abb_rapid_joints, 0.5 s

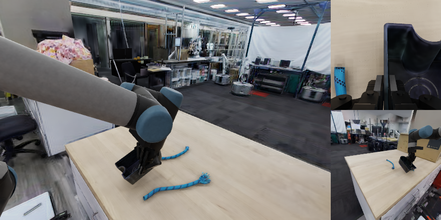R joints -201 -80 108 -97 -90 -198, 448 -28 88, -32 13 -94, 7 99 11, 4. Camera 192 -407 512, 63 67 -39, 74 -67 5
MoveAbsJ [-201.1,-80.5,107.6,-96.9,-89.7,-198.3], vmax, fine, tool0;
g_MoveTo 4.4;

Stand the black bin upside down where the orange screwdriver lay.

MoveAbsJ [-201.3,-94.9,125.3,-122.0,-82.5,-213.4], vmax, fine, tool0;
g_MoveTo 0.1;
